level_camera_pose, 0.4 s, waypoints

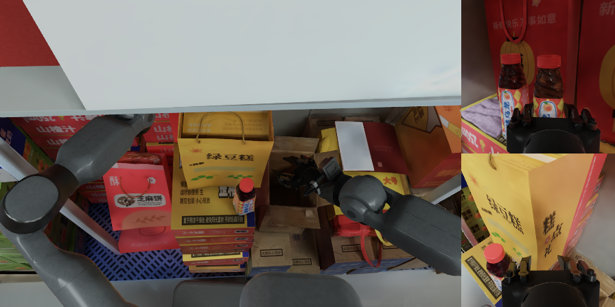R 158 1011 451, -49 68 55, 72 -3 69, 52. L -370 930 761, -53 21 82, 84 1 54, 56. Camera 1077, 2 90 43, 100 -2 0
R539753363451568555572497569052 L407732440447521582584501554056

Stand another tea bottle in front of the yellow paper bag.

L407727440447521582584501554015
